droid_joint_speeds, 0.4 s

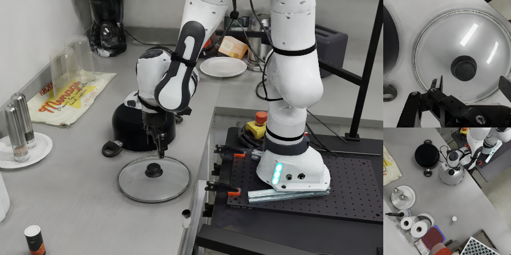R joints 17 7 -17 -156 5 163 -39, 397 -6 112, 0 0 -100, -56 83 0, 84. Camera 91 1143 947, 14 -84 -53, -99 -16 0

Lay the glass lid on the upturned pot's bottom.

[-0.08, 0.27, 0.17, 0.09, 0.24, 0.17, -0.14, 0.00]
